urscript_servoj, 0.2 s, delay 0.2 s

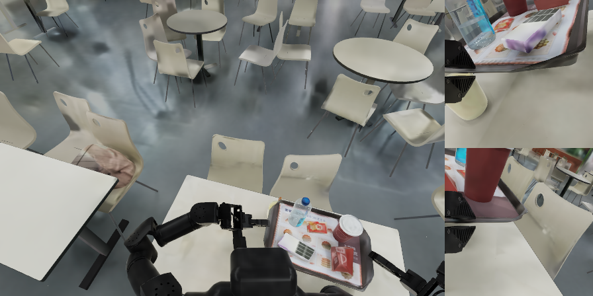R joints 63 -30 -80 -105 -100 70 28, 209 -537 164, 77 38 -51, -21 -60 -77, 10. L joints -54 39 -66 -116 -41 -23 -45, 357 -114 162, 18 -79 -58, 21 61 -76, 10. Camera -55 78 1170, 66 0 -75, -1 -100 -1
servoj([1.0980, -0.5316, -1.3893, -1.8293, -1.7391, 1.2276, 0.4822]) # right
rq_move(232) # right
servoj([-0.9495, 0.6795, -1.1473, -2.0313, -0.7135, -0.3948, -0.7899]) # left
rq_move(231) # left

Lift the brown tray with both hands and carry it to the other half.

servoj([1.0944, -0.5074, -1.3657, -1.9042, -1.8200, 1.2155, 0.3779]) # right
rq_move(255) # right
servoj([-0.9434, 0.7549, -1.1250, -2.0519, -0.6874, -0.4267, -0.7665]) # left
rq_move(255) # left
